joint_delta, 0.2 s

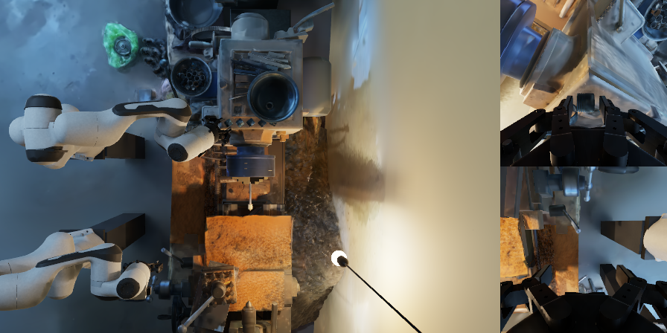R joints -1 -39 -1 -154 0 111 45, 321 -253 309, -5 1 -100, -100 1 5, 85. L joints -18 0 19 -124 40 147 68, 633 300 331, 45 36 -82, -62 79 1, 36. Camera 689 141 1981, 3 0 -100, 100 1 3

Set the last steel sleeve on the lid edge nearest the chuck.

L498487498498498488504500
